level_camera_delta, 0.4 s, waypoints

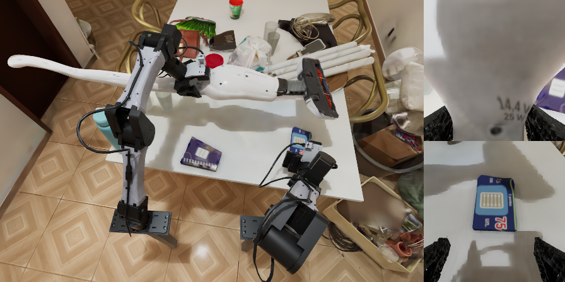R 341 777 383, 23 57 79, 96 0 -28, 93. L -51 606 580, 59 80 8, -10 17 -98, 68. Camera 838, -1 86 50, 100 1 0

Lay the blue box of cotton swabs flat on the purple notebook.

R516520539500503500501 L508495495497502493459
